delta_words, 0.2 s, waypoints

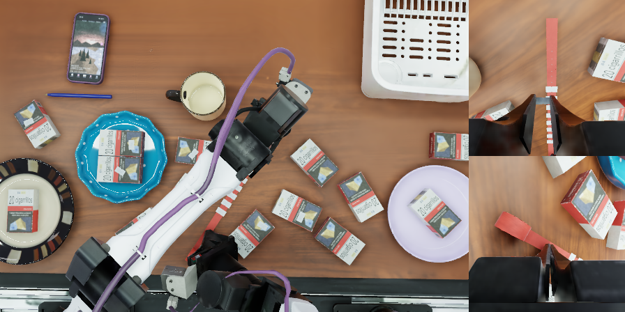R -76 825 -106, -64 67 38, -1 -50 86, 0. L 31 778 92, 20 93 30, 83 0 -55, 19. Camera 844, -2 100 8, 100 2 0

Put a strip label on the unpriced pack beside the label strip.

R open 1 L left 35 up 17 near 28 tipnear 3 cw 2 tipleft 2 close 13
